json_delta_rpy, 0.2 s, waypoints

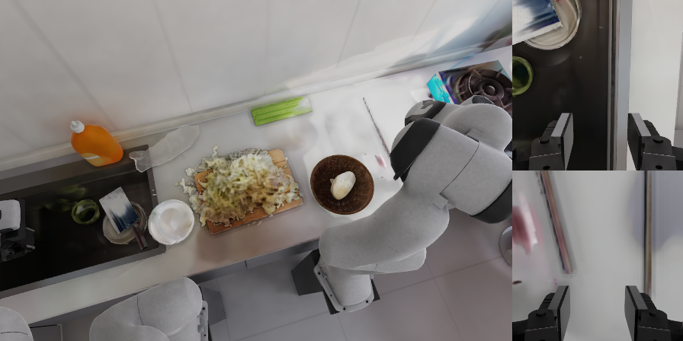R 258 -663 323, 2 3 -100, -23 -97 -3, 36. L 270 560 520, 0 0 -100, -100 0 0, 36. Camera -44 32 1372, 36 -11 -93, -28 -96 0

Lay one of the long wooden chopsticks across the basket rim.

{"right": {"position": {"x": 7.1, "y": -51.0, "z": -29.5}, "rotation": {"roll": -1.4, "pitch": 1.6, "yaw": 1.0}}, "left": {"position": {"x": -0.1, "y": -0.2, "z": -0.2}}}
